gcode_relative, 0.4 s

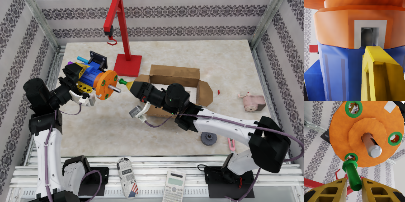R 255 92 319, 46 89 5, -41 17 90, 15. L 289 251 329, 79 -59 -14, -13 6 -99, 86. Camera -169 3 956, 49 2 -87, 0 -100 -2

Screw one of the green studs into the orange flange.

T1 G91 G1 X0.2 Y-0.2 Z0.5 A0.0 B0.0 C0.0 S0.0
T2 G91 G1 X-1.0 Y-4.8 Z-0.2 A0.0 B0.0 C-0.8 S45.7
